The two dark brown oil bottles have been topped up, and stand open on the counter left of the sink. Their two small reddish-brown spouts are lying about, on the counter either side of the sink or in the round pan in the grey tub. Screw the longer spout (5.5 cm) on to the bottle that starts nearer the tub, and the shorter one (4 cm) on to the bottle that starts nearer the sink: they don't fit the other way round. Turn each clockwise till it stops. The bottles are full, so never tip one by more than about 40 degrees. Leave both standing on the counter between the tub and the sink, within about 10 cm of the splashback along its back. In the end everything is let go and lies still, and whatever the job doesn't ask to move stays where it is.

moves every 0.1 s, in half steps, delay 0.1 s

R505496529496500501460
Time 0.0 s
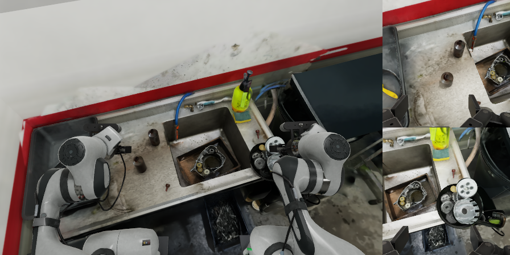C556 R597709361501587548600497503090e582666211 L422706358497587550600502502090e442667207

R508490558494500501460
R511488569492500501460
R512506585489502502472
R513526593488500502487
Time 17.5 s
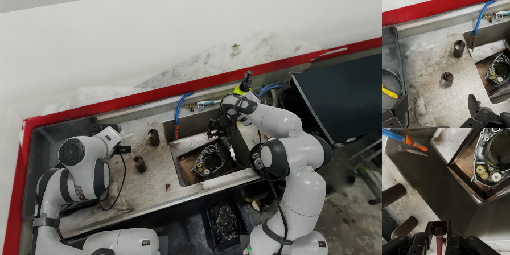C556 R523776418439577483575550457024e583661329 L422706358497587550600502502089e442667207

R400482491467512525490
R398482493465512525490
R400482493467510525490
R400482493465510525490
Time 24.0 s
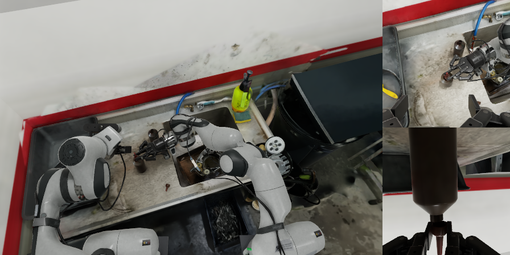C556 R422775382415503448552498414024e553709347 L422706358497587550600502502089e442667207

R498526502
R495522503
R493520503506500501490
R493518503506500501490
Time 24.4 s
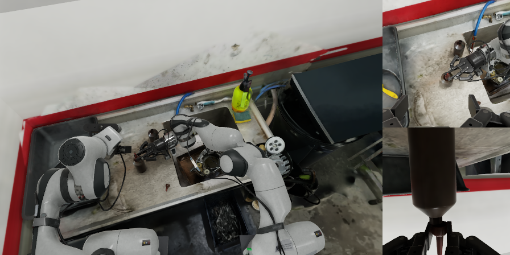C556 R423776382415503448552497415024e553709347 L422706358497587550600502502089e442667207

R493518503506500501490
R493518503506500501490
R493518503
R493518503
R493518503
R493516503
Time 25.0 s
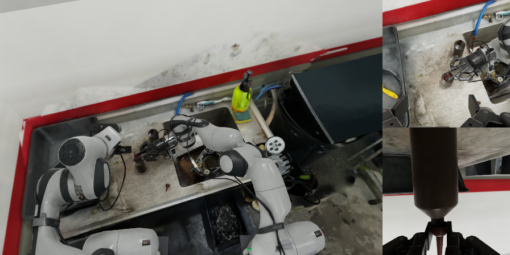C556 R422776382415503448552499414024e553709347 L422706358497587550600502502089e442667207

R496516501
R496512501
R495498503
R500496502
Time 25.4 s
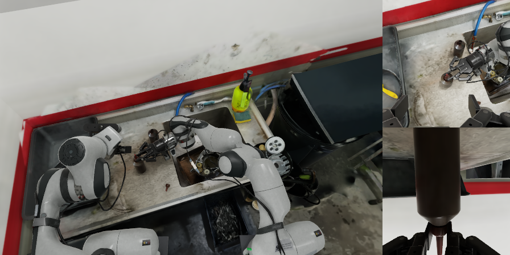C556 R422779382415505448552500414024e552711347 L422706358497587550600502502089e442667207

R502496500
R502496500
R502496500
R502496500
R502496500
R502496500
R502496500
R502496500
R502494500498500500540 L500526514492496497491
R502494500498500500540 L501552531487492496491
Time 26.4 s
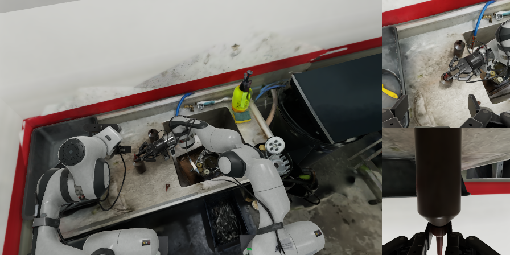C556 R421779382415505448552500414024e552711347 L422706358497587550600502502089e442666208

R502494500498500500540 L501576545479488492491
R502494500500500500540 L501592555475484492500
R502492500500500500540 L502596559473482491500
R502492500500500500530 L506594562473482491500
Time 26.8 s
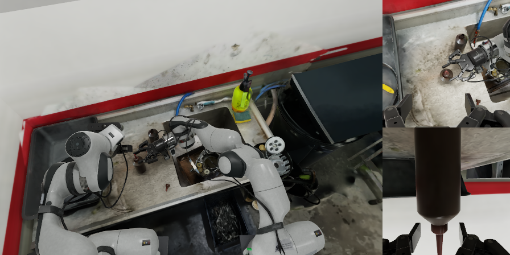C556 R421779382415505448552500414066e552711347 L422716362498591542600500506080e442659215

R500512498503500492518 L506590560473482491500
R500530498509500485505 L506586560473482491500
R498548498514500478500 L504586558475482492500
R495558495517500474500 L505588556475480492500
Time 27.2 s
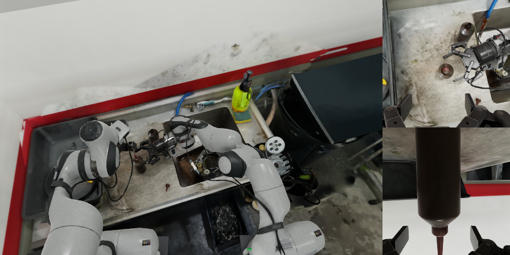C556 R422781383415508449552500414090e552711346 L422730369498595530599498514080e441648231

R493562493517500472500 L503590553475480492500
R491562490517500470500 L503590551475480492500
R491562492519500471500 L502592549475480494500
R493562493519498471500 L502594547475480494500
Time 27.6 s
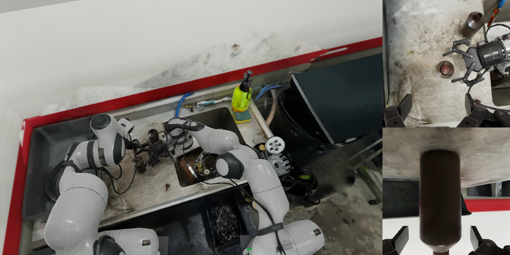C556 R421790383416521450551499414090e549711345 L422743374498598518597498522080e440641249

R495560493519498471500 L503596545474480496500
R499542496514498478500 L503598541478482496500
R498522498509500485500 L502600537480484497500
R500508500506500491500 L501594533485486495500
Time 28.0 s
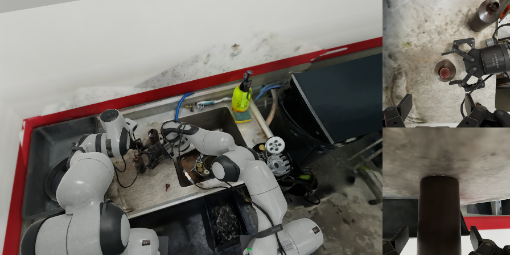C556 R421798382419534451551499414090e546710343 L422757379498600506595500530080e438638268

R502504502505500495500 L500570524489488496500
R502502500505500495500 L501558520494490497500
R500502498505500495500 L501548516496492497500
R499502496 L504542513498494498500
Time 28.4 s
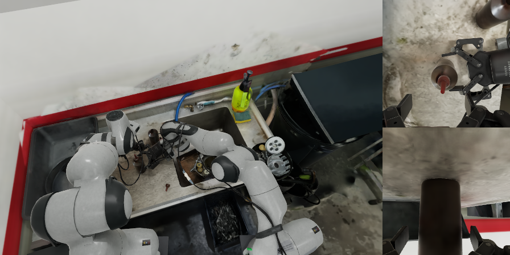C556 R421799383420536452551500414090e545709343 L422769382499600500594501533080e437639281

R499500494 L505538509500494498500
R499500494 L505534509
R503500494 L503530507
R505502497 L504526503
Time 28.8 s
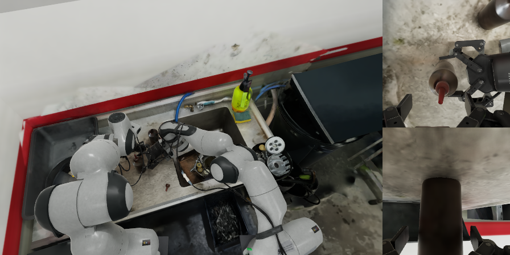C556 R420799382421538453551500414090e544708342 L422774383499600500594501534080e437640286

R504502499 L504524503
L504524501
L504524501
R499496504 L504520501501460496500
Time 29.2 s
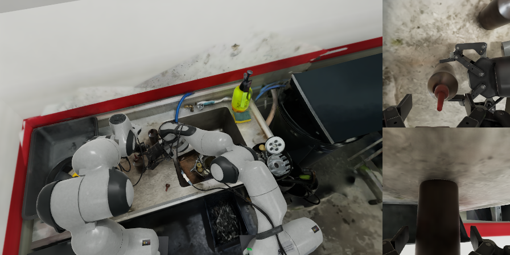C556 R421800382421539452552500414090e544708342 L422777383499600500594501534080e437640288

R499496504 L504514499501426496500
R499496504 L504510499500400498500
R498496502 L504506499500390498500
R498496502 L504504499500386498500
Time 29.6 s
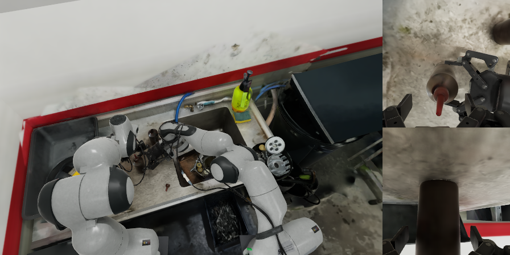C556 R421800382421539453551500414090e544708342 L422779383499600500577501564081e437641290

R498496502 L504504499501384496500
R496496499 L504504499501418496500
R496496499 L504504501501452496500
R496496499 L502504500501478496500
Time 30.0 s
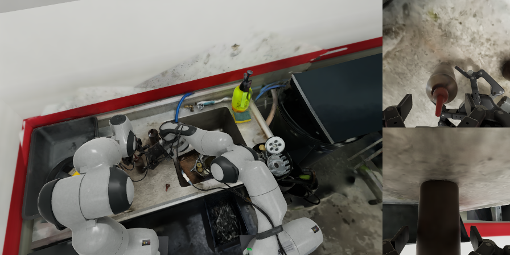C556 R421800382421539453551500414090e544708342 L422779383499600500537501593081e437641290

R498496500 L502504500500488498500
L502504500500492498500
L502504500500494498500
L504504501
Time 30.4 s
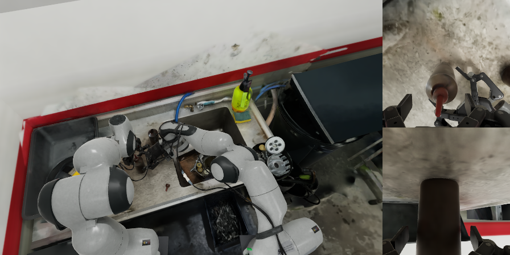C556 R421799382421538453551500414090e544708342 L422779383499600500531501595081e437641290

L502504500
L502504498
hold
hold
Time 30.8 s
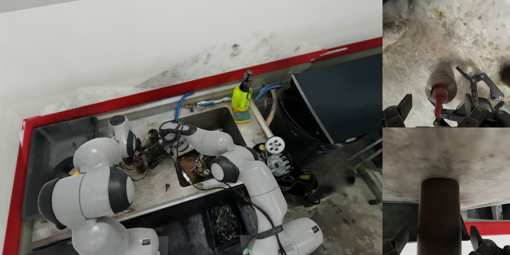C556 R421799382420538453551500414090e544708342 L423779383500600500530500596081e437641290

hold
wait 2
R498502498 L500508500500500500475
R496500497 L502514500500500500475
R496500497 L502518500500500500475
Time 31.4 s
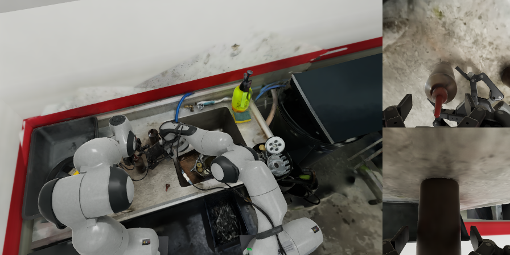C556 R421799382420538453551500414090e544708342 L423780383500600500530500596073e437641291

R496500499 L502516500500500500484
L502510500500500500494
L500504500500500500482
L500500500500500500487
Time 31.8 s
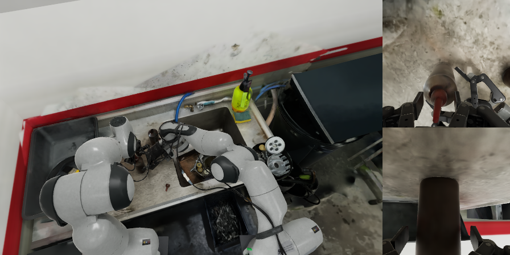C556 R420799382420538453551500414090e544708342 L423782384500600500530500596050e436641292

L500500500500500500460
L500500500500500500461
L500500500500500500462
L500500500500500500472
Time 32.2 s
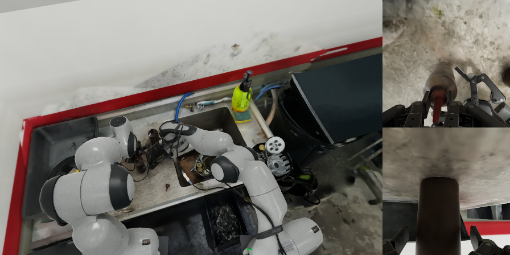C556 R420799382420538453551500414090e544708342 L423782384500600500530500596027e436641292

L500500500500500500475
L500500500500500500475
L500500500500500500475
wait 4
R498502502500500500460 L501504496
R500502502500500500460 L501510492
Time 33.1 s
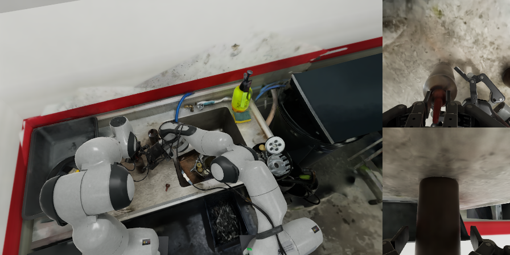C556 R420799382421538452551500414089e544708342 L423782384500600500530500596025e436641292

R500502502500500500460 L501510492
R500502502500500500460 L501508492500526500490
R500502500500500500460 L501508492500550500490
R500502500500500500460 L501508492500574500490
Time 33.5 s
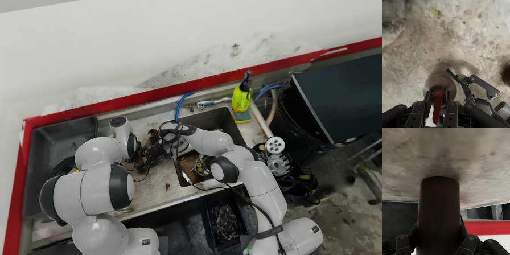C556 R420799382420538453551500414060e544708342 L423782384500600500534500594025e436641292

R500502500500498500460 L501508492500584500490
L501508492500588500490
L499508492500588500490
L499508492498590502490
